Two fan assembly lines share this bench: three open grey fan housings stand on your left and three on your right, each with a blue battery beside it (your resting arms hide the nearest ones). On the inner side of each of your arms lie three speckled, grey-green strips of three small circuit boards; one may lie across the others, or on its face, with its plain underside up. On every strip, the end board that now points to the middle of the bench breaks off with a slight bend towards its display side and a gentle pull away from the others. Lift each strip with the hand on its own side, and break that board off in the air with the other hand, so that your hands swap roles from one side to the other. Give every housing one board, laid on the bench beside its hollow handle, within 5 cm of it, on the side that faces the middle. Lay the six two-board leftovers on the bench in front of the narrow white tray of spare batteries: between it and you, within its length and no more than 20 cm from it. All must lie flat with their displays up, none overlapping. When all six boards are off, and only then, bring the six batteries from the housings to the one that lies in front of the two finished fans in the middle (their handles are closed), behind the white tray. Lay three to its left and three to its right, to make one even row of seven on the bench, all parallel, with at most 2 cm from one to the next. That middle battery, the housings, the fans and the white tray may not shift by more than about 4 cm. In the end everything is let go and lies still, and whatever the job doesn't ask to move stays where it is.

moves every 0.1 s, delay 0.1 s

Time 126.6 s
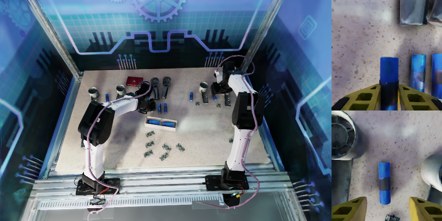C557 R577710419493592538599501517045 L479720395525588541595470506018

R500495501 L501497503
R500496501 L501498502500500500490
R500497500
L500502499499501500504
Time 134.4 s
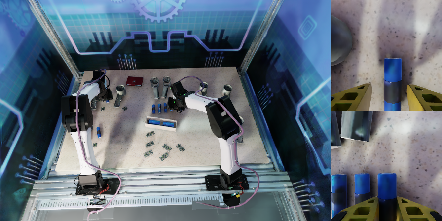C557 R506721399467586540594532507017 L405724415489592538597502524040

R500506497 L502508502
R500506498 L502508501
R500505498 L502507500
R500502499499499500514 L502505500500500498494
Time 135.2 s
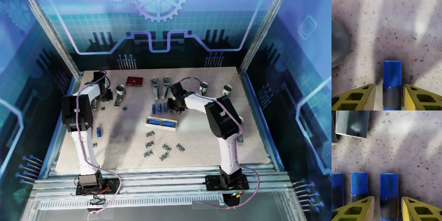C557 R506723399468586539594532507029 L405726416489591539597501524030

R506489492496499498500 L500501499499500499495
R506477491496499498500 L500501498499500499483
R505463491496499498500 L500501498499500500486
R507450494498499498500 L499489487496499500493
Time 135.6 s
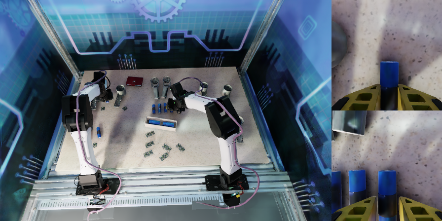C557 R507723397469588536595531506024 L406726416490591540597500523018

R507438499 L500477477493499500493
R523443510503501495500 L502454472494499499493
R538455518503502490500 L503432469495498498504
R562468527501506483500 L522421475502499495500
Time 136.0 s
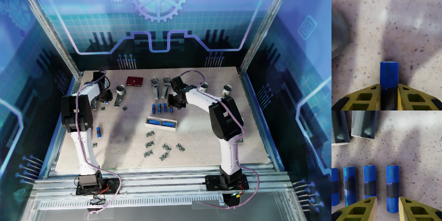C557 R508713398471589535596529506024 L406724412491594534597501523018

R578474533500509479500 L541416486510500491490
R579484538500510478521 L563434491513502488490
R577498536499511477521 L582458491511505485504
R557510524497508481511 L588482485507506484500
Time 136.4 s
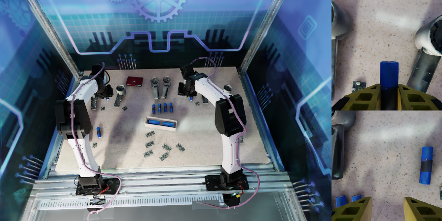C557 R528704413488590543599515496039 L417707407497592538597494522018

R540513515497506486500 L586490487507504484500
R522505506498502491500 L583485490509503484500
R512497503499500495500 L583476495512503483500
R508492502500499496500 L581474498514503483500
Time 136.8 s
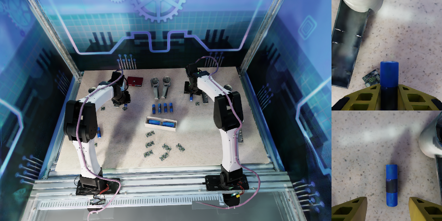C557 R538710418501591541599504489045 L447715400512593535598482513018

R507491502500500497500 L578478498514503483500
R508492501499500497500 L562488498511501488500
R507492501499500497500 L548495499510500492500
R507494501 L532499500507499495500
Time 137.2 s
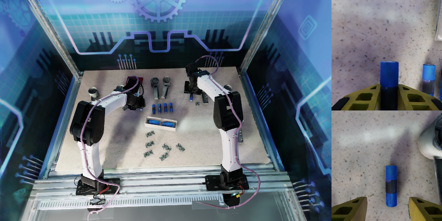C557 R538708419501591542599503490045 L467717396523589539596473506018

R507499499 L522505498504499497500
R505502498 L513502501503498498500
R503502498 L509498503503498498500
L507493505504498498500
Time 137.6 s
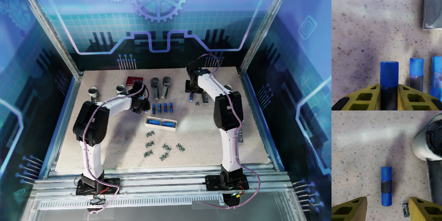C557 R540708419503592540599501489045 L471721394524589538596471506018

R499498501 L507490505505499498500
R499498501 L506491505504499499500
R499499501 L506491504504499499500
L505490504504499499500
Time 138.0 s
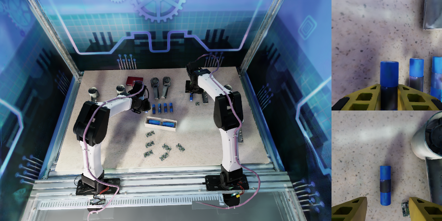C557 R540708419504592540599501489045 L472721395525589539595470506018

L504491504504499499500
L501492504503499500500
L499493503
L499493502
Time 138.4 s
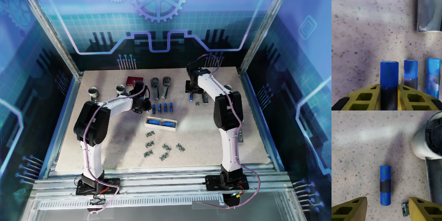C557 R540708419504592540599501489045 L473720395525588541595470506018

L500494501
L501494501
L501494501
L501494501
L501494501
L501494501
L501495501
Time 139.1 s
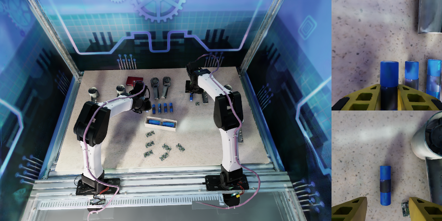C557 R540708419504592540599501489045 L472720396524588542595471506018

L501497500
hold
hold
hold
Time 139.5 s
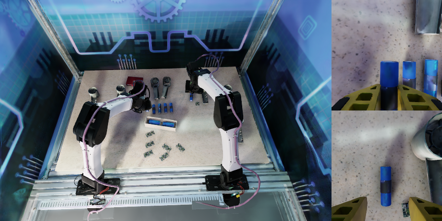C557 R540708419503591540599501489045 L473719396525587542595470506018

hold
R498510505502500501493 L500503501501500499500
R497521510504501501493 L499505501
R498531509503501501500 L501511501
R498538506 L501517499
R499539503499501500500 L502521497
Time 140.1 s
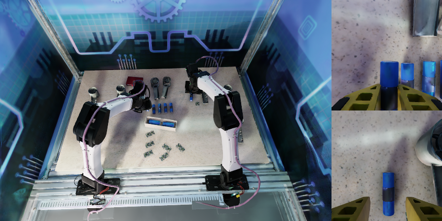C557 R539714421502590544599503489038 L473719397525586544595469505018

R500537500 L502524495498500501500
R501529498498501499500 L502522495
R501523496497501499500 L500522496497500501500
R501516497 L497523496496499502500
